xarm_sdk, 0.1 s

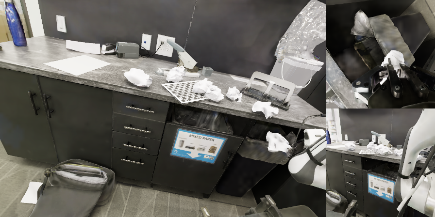R 470 -476 -127, 66 -40 -64, -29 65 -70, 12. Camera 32 367 358, 82 -24 -52, -18 -97 18
arm.set_servo_cartesian([470.3, -475.6, -126.9, -132.3, 18.1, -137.1])
arm.set_gripper_position(117)

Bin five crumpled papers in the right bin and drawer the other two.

arm.set_servo_cartesian([509.3, -497.5, -149.4, -123.9, 19.0, -133.3])
arm.set_gripper_position(0)
